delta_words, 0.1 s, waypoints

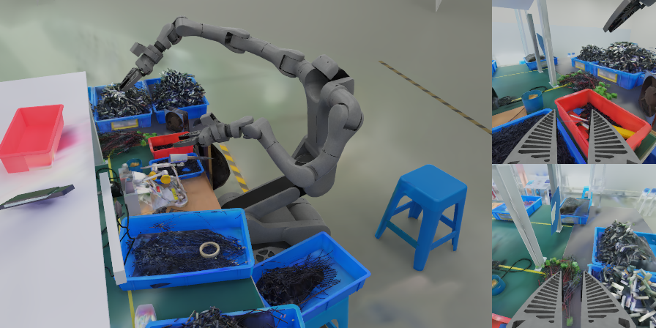R -573 850 1881, -67 64 -38, -50 0 87, 34. L -301 1015 1665, -92 33 19, 22 4 97, 59. Camera 1111, 0 56 83, 100 0 0

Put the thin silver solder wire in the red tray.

R down 1 tipaway 0 close 1 L left 15 down 1 away 12 tipnear 2 cw 5 tipright 4 close 2
